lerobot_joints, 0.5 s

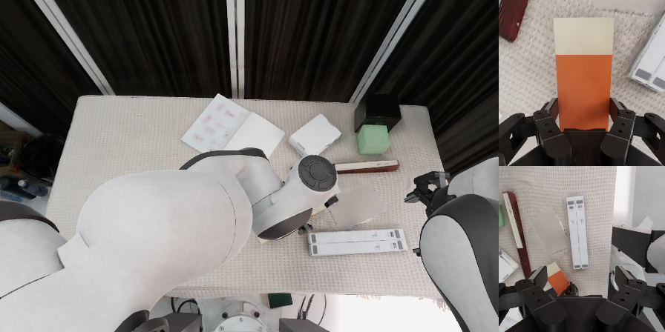R joints -3 -40 -6 -152 -3 112 38, 331 -301 315, -1 1 -100, -100 -2 1, 85. L joints -19 24 -22 -129 18 150 -42, 396 -111 53, 0 0 -100, -85 -53 0, 63. Camera 218 7 845, 37 0 -93, 5 -100 3
{"right_j1.pos": -2.6, "right_j2.pos": -39.5, "right_j3.pos": -5.7, "right_j4.pos": -152.0, "right_j5.pos": -3.4, "right_j6.pos": 111.9, "right_j7.pos": 38.0, "right_grip.pos": 100, "left_j1.pos": -18.9, "left_j2.pos": 23.9, "left_j3.pos": -21.8, "left_j4.pos": -129.4, "left_j5.pos": 18.1, "left_j6.pos": 150.4, "left_j7.pos": -41.8, "left_grip.pos": 74}

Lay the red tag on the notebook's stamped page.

{"right_j1.pos": -2.5, "right_j2.pos": -39.2, "right_j3.pos": -5.6, "right_j4.pos": -152.0, "right_j5.pos": -3.3, "right_j6.pos": 112.2, "right_j7.pos": 38.1, "right_grip.pos": 100, "left_j1.pos": -18.5, "left_j2.pos": 23.8, "left_j3.pos": -22.0, "left_j4.pos": -129.0, "left_j5.pos": 17.9, "left_j6.pos": 150.1, "left_j7.pos": -41.2, "left_grip.pos": 27}
